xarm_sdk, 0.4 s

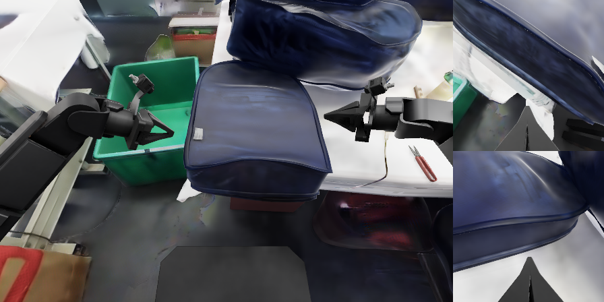R 551 -236 72, 38 83 -41, 92 -39 6, 0. L 493 161 81, 21 -72 -66, -81 -51 30, 0. Base. Camera 216 24 470, 51 0 -86, 0 -100 0
right.set_servo_cartesian([551.4, -236.4, 71.9, 171.9, -65.4, 74.5])
right.set_gripper_position(0)
left.set_servo_cartesian([493.3, 161.3, 81.0, 155.4, -43.9, -40.2])
left.set_gripper_position(0)
base.move(0.0, 0.0, 0.0)

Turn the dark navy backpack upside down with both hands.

right.set_servo_cartesian([550.0, -231.4, 62.0, 178.5, -65.6, 70.9])
left.set_servo_cartesian([494.6, 156.1, 71.4, 152.2, -40.4, -38.1])
